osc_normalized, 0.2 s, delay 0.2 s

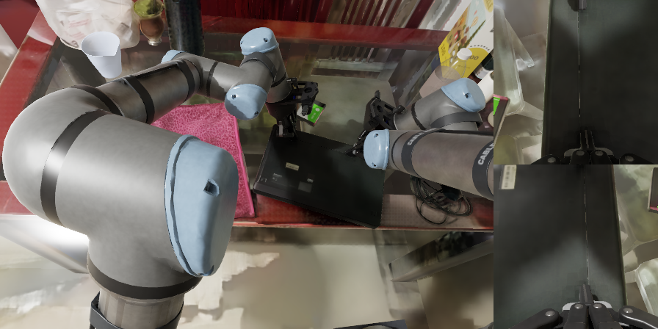R 497 -365 49, 17 39 -90, 92 -39 1, 0. L 561 -213 49, -16 -39 -91, -92 40 -1, 0. Camera 67 14 762, 50 -10 -86, -11 -99 6

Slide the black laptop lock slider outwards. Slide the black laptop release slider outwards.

[-0.007, -0.016, 0.000, 0.000, 0.000, 0.000, 0.99, 0.007, 0.016, 0.000, 0.000, 0.000, 0.000, 1.00]
